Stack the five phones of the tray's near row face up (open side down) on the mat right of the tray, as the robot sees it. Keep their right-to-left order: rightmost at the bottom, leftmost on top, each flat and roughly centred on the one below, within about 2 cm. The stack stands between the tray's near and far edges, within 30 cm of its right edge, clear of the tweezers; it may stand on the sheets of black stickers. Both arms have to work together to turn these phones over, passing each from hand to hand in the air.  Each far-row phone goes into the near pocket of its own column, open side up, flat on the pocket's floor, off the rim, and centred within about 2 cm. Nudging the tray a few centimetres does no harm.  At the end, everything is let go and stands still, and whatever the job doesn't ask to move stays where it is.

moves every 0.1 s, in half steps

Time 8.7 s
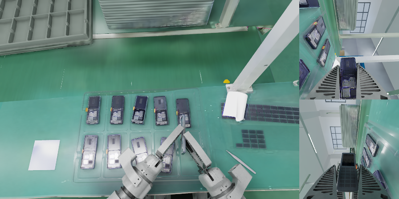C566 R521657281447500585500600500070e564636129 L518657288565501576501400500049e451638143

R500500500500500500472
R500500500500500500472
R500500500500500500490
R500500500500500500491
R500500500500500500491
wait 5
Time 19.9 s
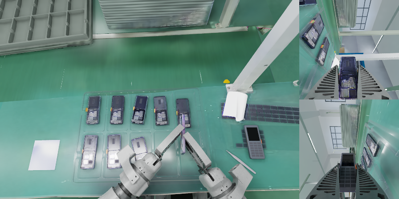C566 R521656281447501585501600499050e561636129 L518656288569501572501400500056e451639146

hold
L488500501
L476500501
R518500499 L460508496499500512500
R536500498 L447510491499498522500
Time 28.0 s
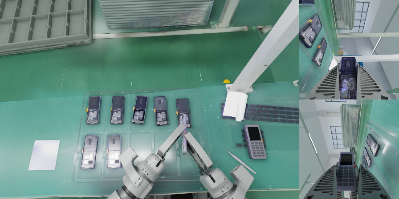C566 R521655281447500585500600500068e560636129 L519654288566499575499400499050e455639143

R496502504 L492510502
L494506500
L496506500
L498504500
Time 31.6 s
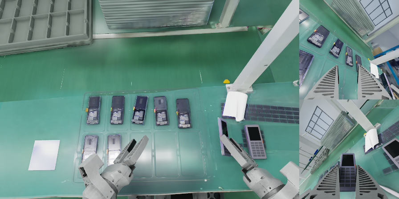C566 R560661280463541583572569498050e586636129 L481664280539551577575434506056e435632134

R600506499500494424490 L420520472498500570500
R602508499500496424490e563488519 L420520470498500570500e448476503
R604506501500496422490e559486517 L418518470498500568500e446474507
R592518499498496430490 L421518476499498564500
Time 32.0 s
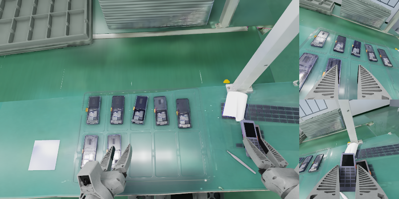C566 R582665280488556582598521499050e599634132 L464669275509565576597478508056e427629135

R582530500499494438490 L429520478499500558500
R546538500500496464490 L457522484498500536500
R512542499499498490490 L480526493499500516500
R496528498 L490518499
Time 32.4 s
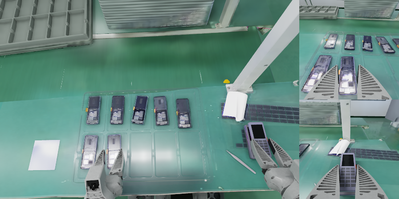C566 R590671280499558582600500501050e605631131 L457674272494566575600500508056e423626136

R498510498 L496506498
hold
R496502500
hold
R496500500
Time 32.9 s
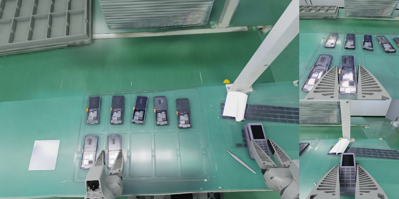C566 R590672280499558581600500502050e605631131 L457674272494566575600500508056e423626136

hold
hold
hold
L499514524500500500472
R500502500 L496528548500500500472
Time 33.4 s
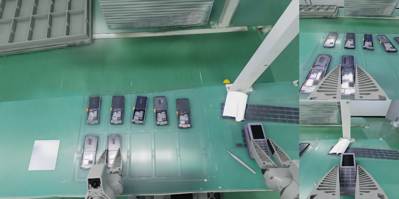C566 R590672280498558582600500502050e605631131 L457676273494566575600500508038e423627137

R500504500 L494520538500500500490
R500508498 L497510514
R500508500 L500508500
R500506500 L500510496e509504489
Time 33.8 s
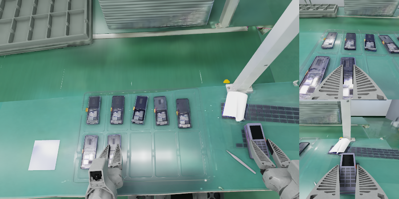C566 R590673280498558582600500502050e605631130 L456679277494566575600500508026e422627140

R500506500 L506508492e513506487
R500506500 L511508487
R502506500 L517508485
R502506500 L521508485
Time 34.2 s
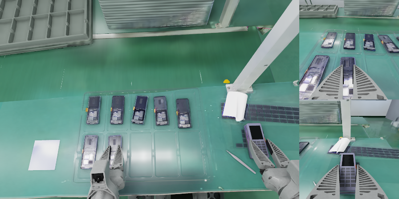C566 R590674280498558582600500502050e605631130 L458679276493565576600500508027e424628139

R500506500 L515506489
R500506500 L508504494
R500506500 L506496498e516508499
R502506500 L504486500e518510501
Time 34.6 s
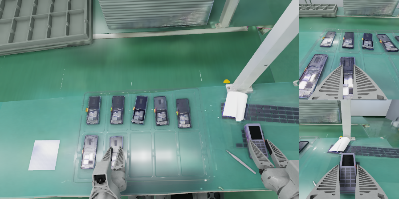C566 R590675280498558582600500502050e605631130 L459679275494566575600500508027e426629139

L504488502
L502492502
hold
hold
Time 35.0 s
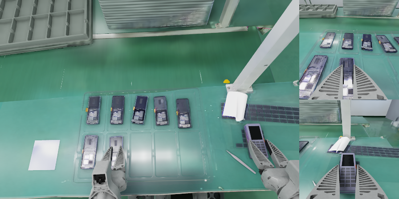C566 R590676280498558582600500502050e605631130 L460678275494566575600500508027e427630139

hold
hold
hold
hold
L496502502502500500529
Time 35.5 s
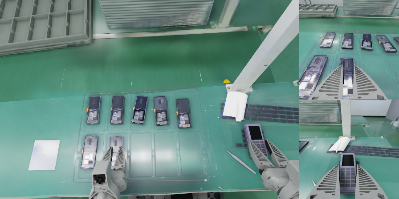C566 R590676280498558582600500502050e605631130 L460677275494566575600500508027e427630139

L490504505502500500529
L492512502500500502515
L496518502
L500518502
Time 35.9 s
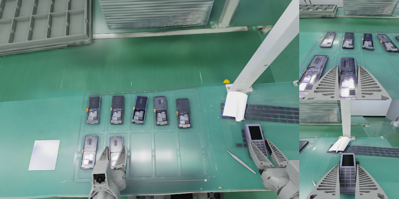C566 R590676280498558582600500502050e605631130 L459679276494566575600501508054e426629139

L498516504
L498510502
L500506500
hold
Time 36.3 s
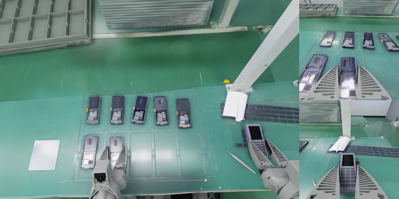C566 R590676280498558582600500502050e605631130 L459680276494566575600501508054e426629139

hold
hold
hold
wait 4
R500500500500500500520 L500500500500500500488
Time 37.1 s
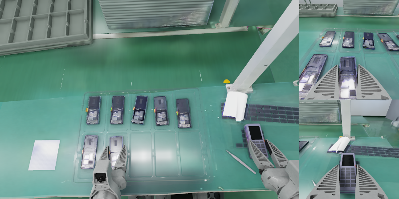C566 R590676280498558582600500502052e605631130 L459681276494566575600501508052e426629139

R500500500500500500520 L500500500500500500488
R500500500500500500514 L500500500500500500492
L500500500500500500492
L500500500500500500492
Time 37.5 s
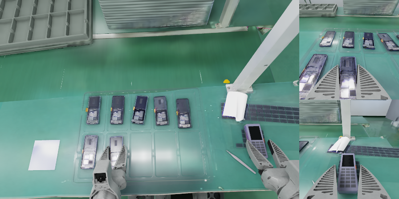C566 R590676280498558582600500502068e605631130 L459681276494566575600501508050e426629139

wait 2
R498488500
R498476500
R488462499501502510500 L500486500
R474452499501502520500 L500472500
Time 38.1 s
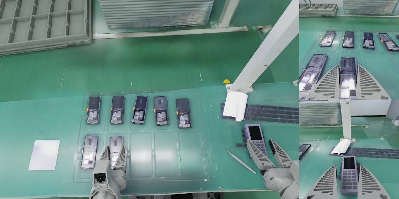C566 R589672280497558582600503502068e605631130 L458681276494566575600501508050e426629139

R444460497502502542500 L510440503499500490490
R422472494501502558500 L524418507501502480490
R411480491501502566500 L563432517504504454490
R413482492502504568500 L593458523502504430490
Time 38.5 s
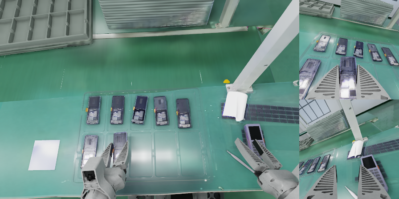C566 R572664279474550583589545501068e594634128 L467667278512565575597476506050e432632140

R415484492500504570500e423514486 L601472523500504422490e508502494
R417482492500504568500e421512490 L601474525502504420490e494496492
R415482492500504568500 L585478526500502422490
R415482492500504570500 L591480521500504422490
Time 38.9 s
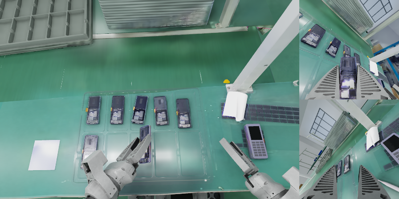C566 R554660277455532583557582500068e580636126 L489662282548546574568426502050e435633139

R413482492500504570500 L595474525502504420490
R413482492500504568500 L595472525500504420490
R410482497499504566500 L593474525500504422490
R408482503499504564500 L589472525500502426490
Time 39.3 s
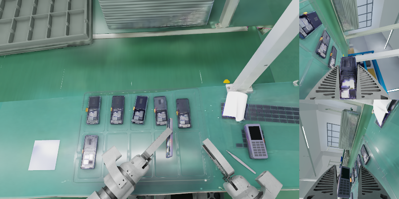C566 R535656276447507584512599500068e567636125 L509657286568512572517401500050e443637143

R419488518500502538500 L567480519500500452490
R432492532501502516500 L551486511501500476490
R454490530 L524492507502500492490
R469492524 L506496506
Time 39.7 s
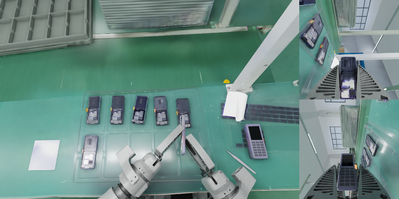C566 R523656279447501585500600499068e558635128 L518656287570501572501400500050e448638146

R487492515 L500494504
R494494508 L500496504
R498496504 L498496502
R498496504 L498496502
R498496502 L500496502
R498496502
R498496502
hold
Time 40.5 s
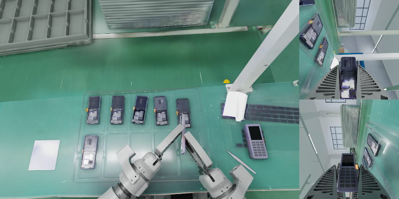C566 R521655281447500585500600500068e557635129 L518655288569500572501400500050e448638146

hold
hold
hold
R500500500500500500474
R500500500500500500474
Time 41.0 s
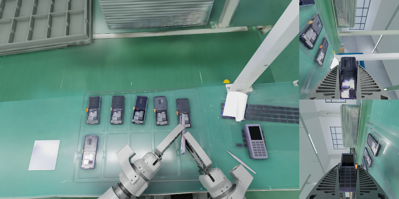C566 R521655281447500585500600500051e557635129 L518655288569500572501400500050e448638146

R500500500500500500490
R500500500500500500492
R500500500500500500493
R500500500500500500493
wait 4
L500500500500500500514
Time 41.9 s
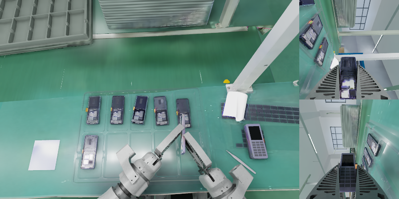C566 R521655281447500585500600500050e557635129 L518655288569500572501400500051e448638146

L500500500500500500506
hold
hold
hold
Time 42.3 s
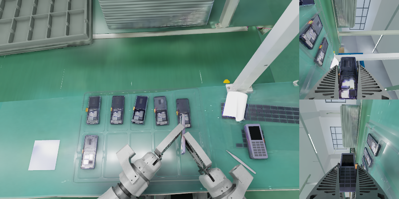C566 R521655281447500585500600500050e557635129 L518655288569500572501400500056e448638146

hold
L488500501
L476500501
R518500499 L454506496498502508500
R536500498500500498490 L436512493499502516500
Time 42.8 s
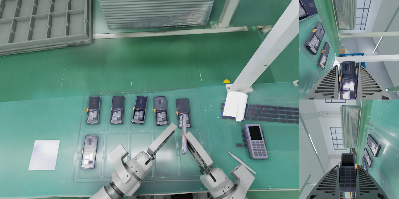C566 R524655281448500585500600500050e559635129 L510655289569503572504400500056e444637146

R570506496501498472490 L411518483502500540500
R590510495499496446490 L394524473501500562500
R602510497498496430490 L388530466500500570500
R600512495498496426490 L388530466502500570500
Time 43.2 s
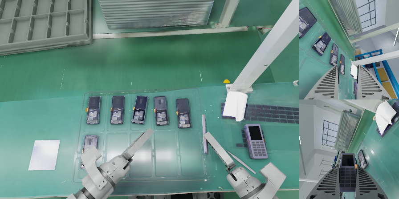C566 R543657281451522584538593498050e571637129 L487659285561530574544410500056e432632140

R602512495500496424490 L386532466502500570500e422454466
R602510495500494424490 L386532464500502570500e420448470
R604508497498494422490 L378532468500500572500
R606508499498496422490 L380530468500500570500
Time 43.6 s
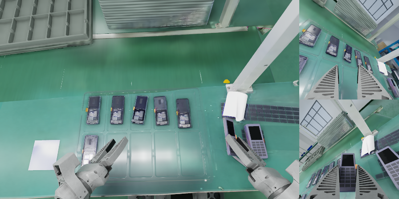C566 R565660281468546583581559499050e587636131 L462664279538555575582443500056e419623135

R606508499500496424490 L384530466500500570500
R608508498500494424490 L384530464500500570500e447440473
R596522497498494430490 L394528467499500564500e451442475
R588534497499496434490 L402530471499500558500
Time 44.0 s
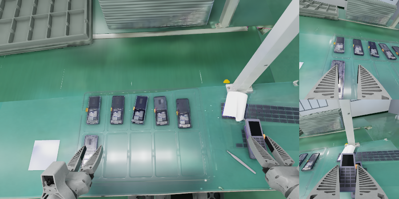C566 R586663281493556582599510501050e601633133 L438669274507565576599489501056e410614130

R550542497498498462490 L443532479500500536500
R516542497497500490490 L479534487499502514500
R504530496 L494522494
R502514496 L496512496
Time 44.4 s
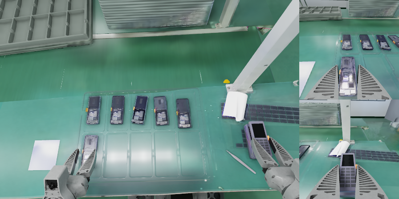C566 R590669281499557582600500501050e604632132 L433674272500566575600500500056e408610129

R500506498 L498506496
R500506498 L498506496
R500504498 L498504498
R502504498
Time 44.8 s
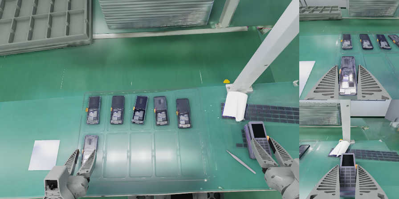C566 R590669281499558582600500501050e604632132 L433674272500566575600500500056e407610129

hold
hold
hold
hold
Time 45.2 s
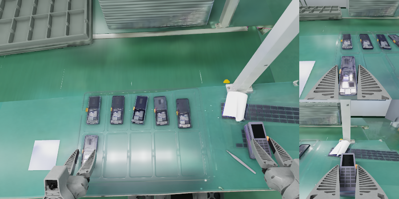C566 R590670280499558582600500501050e604631132 L433674272500566575600500500056e407610129

L499514522500498500472
R500502500 L498528546500496500472
R500504500 L494516538502496502491
R500506500 L495504516
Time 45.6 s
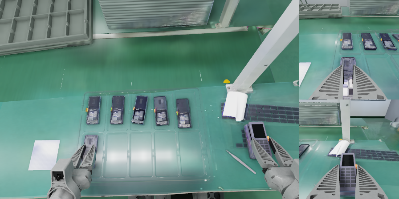C566 R590670281499558582600500501050e604631132 L433679277499566575600500501026e408613134

R498508498 L498506500
R496508498 L498508494
R496508498 L505510490
R498506500 L511510487
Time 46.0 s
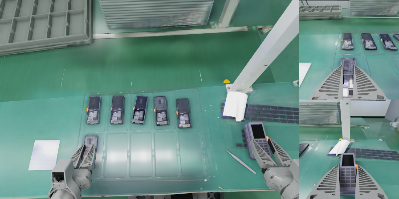C566 R590671280499558582600500501050e604631131 L433679277498565576600501502027e408613133

R498508500 L521508485
R496508500 L527508483
R496506498 L521508487
R498506498 L512506491
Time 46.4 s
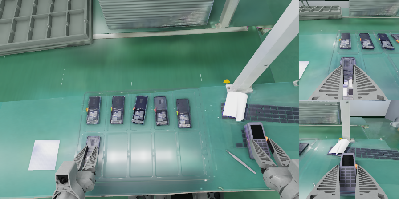C566 R590672281499558582600500501050e604631131 L435679276498565576600501502027e409614132

R498506500 L506496494
R498506500 L506488496
R496504500 L504488500
L504492502
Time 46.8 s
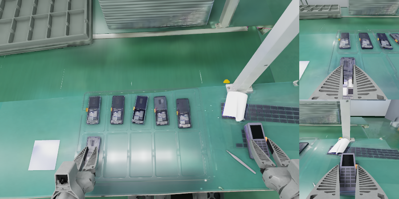C566 R590673280499558582600500501050e604631131 L436678275498566575600501502027e409614133

L502496502
hold
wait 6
L496502500500502500529
L492504500500502500529
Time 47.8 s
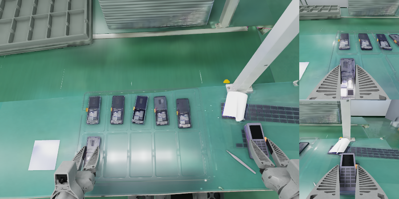C566 R590673280499558582600500501050e604631131 L436677275499566575600500501047e409614133

L492512500500502500515
L494518502
L498518502
L500516502
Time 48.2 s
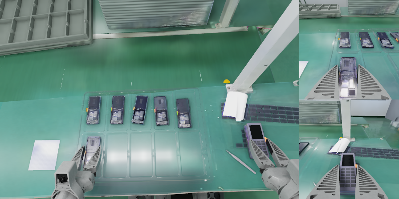C566 R590674280499558582600500501050e604631131 L435680276499566575600500501054e408613133

L500510502
hold
hold
hold
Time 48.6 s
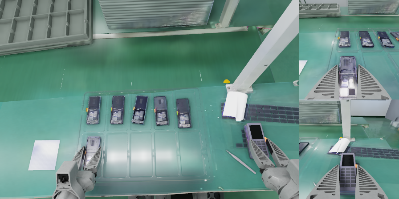C566 R590674280499558582600500501050e604631131 L435681276499566575600500501054e408613133

R500500500500500500520 L498500502500500500488
R502500500500500500520 L498500500500500500488
R502500500500500500514 L500500500500500500491
L500500500500500500492
